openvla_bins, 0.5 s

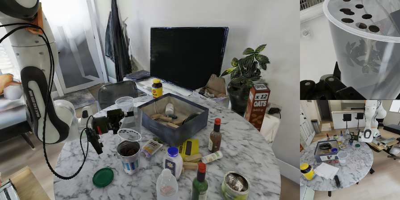R -70 83 679, 98 -17 12, 2 67 75, 77. Camera 574, -7 -89 -46

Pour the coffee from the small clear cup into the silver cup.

126 125 117 153 129 122 221
